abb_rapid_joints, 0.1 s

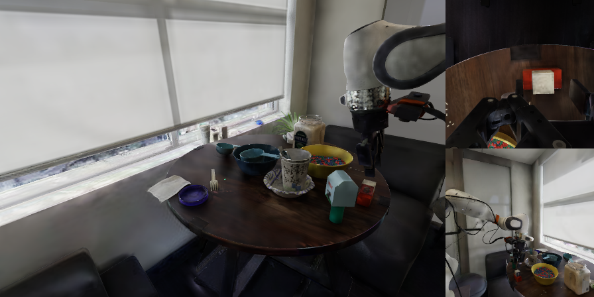R joints -10 -16 11 -130 -2 103 2, 410 -7 103, -21 -8 -98, -1 100 -8, 56. Camera 307 623 401, 68 -62 -39, -69 -72 -6
MoveAbsJ [-10.5,-15.7,11.3,-130.2,-2.2,103.4,1.9], vmax, fine, tool0;
g_MoveTo 55.5;

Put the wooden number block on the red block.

MoveAbsJ [-10.4,-19.2,10.6,-129.1,-0.8,97.8,0.2], vmax, fine, tool0;
g_MoveTo 55.7;
